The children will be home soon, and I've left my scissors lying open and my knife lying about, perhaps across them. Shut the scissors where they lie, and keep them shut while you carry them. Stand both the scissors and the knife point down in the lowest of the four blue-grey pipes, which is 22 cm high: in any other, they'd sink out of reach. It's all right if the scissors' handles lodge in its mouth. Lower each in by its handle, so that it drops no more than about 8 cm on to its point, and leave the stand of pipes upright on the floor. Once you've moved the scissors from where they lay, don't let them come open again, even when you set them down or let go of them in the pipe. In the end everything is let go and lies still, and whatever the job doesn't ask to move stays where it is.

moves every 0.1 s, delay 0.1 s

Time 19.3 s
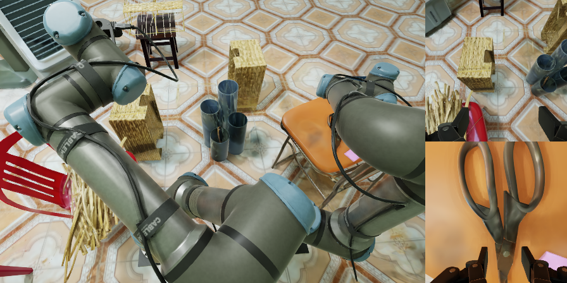C556 R632702394495599488592500461047 L432625388495586551600501509087

R521482550482497508500
R520492548485497506500
R516498539490498504500
R508501519497499501500
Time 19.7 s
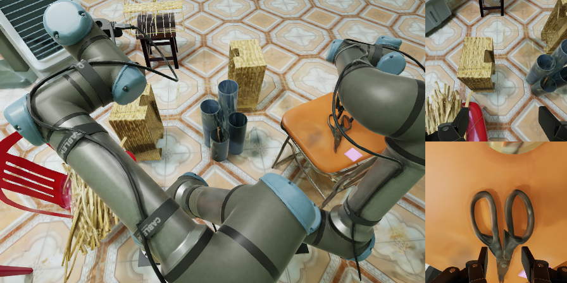C556 R639696410488595470593500463047 L432625388495586551600501509087

R504501509
hold
hold
hold
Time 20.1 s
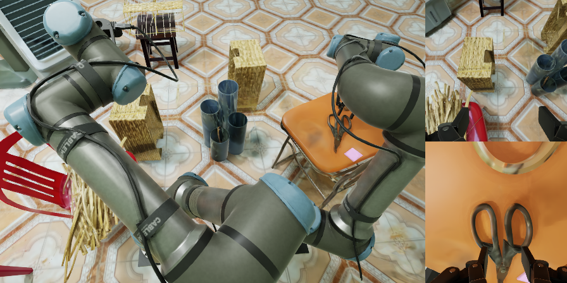C556 R640696413488594468593500464047 L432625388495586551600501509087

R499509502500499500500
R499518502500497500500
R499523502499497500500
R499522501
R499518501
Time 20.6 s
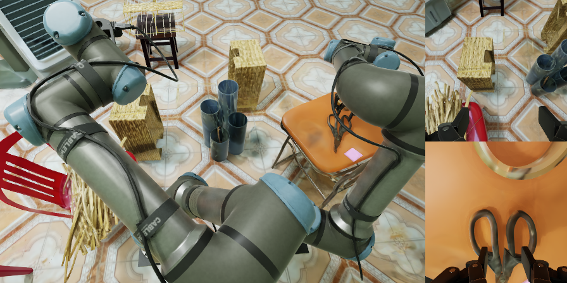C556 R640701414489594468594500466047 L432625388495586551600501509087

R499516500
R499512501
R499510501
R499508501
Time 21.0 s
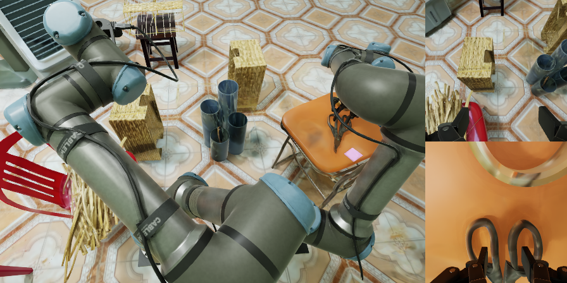C556 R640706414489594467594500466047 L432625388495586551600501509087

R499508500
R500505500
R500503500
hold
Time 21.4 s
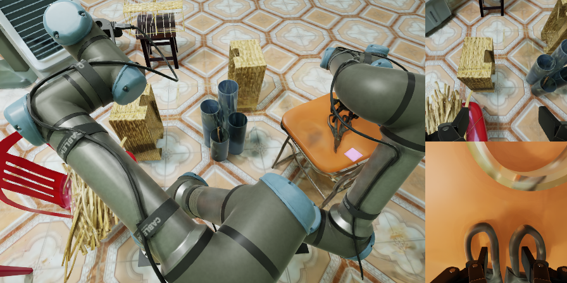C556 R640708414489594467594499466047 L432625388495586551600501509087

hold
R499501500501499501460
R499501500501498501460
R499501500501498500460
